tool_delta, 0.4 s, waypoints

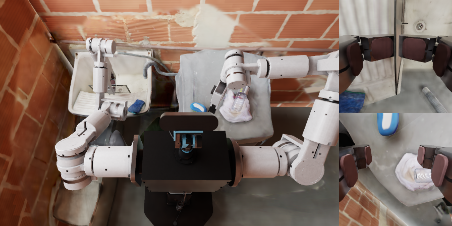R 248 1014 582, 5 99 12, 52 -13 84, 101. L -395 1177 813, 0 100 10, 2 -10 100, 4. Camera 1152, -1 88 47, 100 1 0

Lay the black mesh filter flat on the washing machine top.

R500503500500500499500 L500500487495500500499
